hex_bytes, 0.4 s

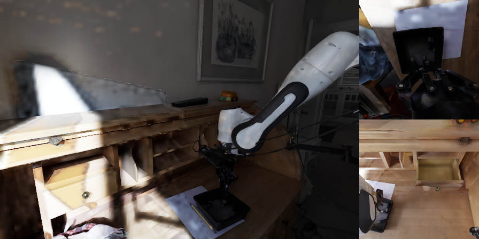R 189 441 669, -1 100 1, -39 -2 92, 22. Camera 539, 0 21 98, 100 0 0

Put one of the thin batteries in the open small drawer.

8107FA80C8107F5811BAD
